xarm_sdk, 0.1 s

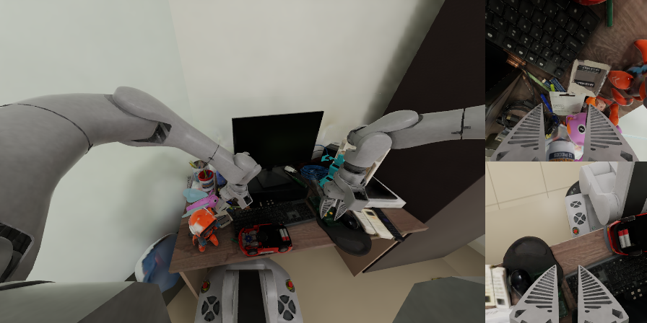R 230 -329 148, 0 0 -100, 20 98 0, 39. L 363 120 72, 28 34 -90, -71 70 4, 83. Base. Camera -117 25 645, 84 0 -54, -1 -100 -1
right.set_servo_cartesian([230.3, -329.5, 148.4, -179.8, -0.1, 168.6])
right.set_gripper_position(273)
left.set_servo_cartesian([363.4, 120.2, 71.9, 177.3, 26.2, -135.7])
left.set_gripper_position(591)
base.move(0.0, 0.0, 0.0)

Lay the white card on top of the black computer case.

right.set_servo_cartesian([230.4, -329.5, 148.5, -179.8, 0.0, 168.6])
right.set_gripper_position(283)
left.set_servo_cartesian([361.4, 124.3, 61.6, 176.3, 26.0, -136.3])
left.set_gripper_position(588)
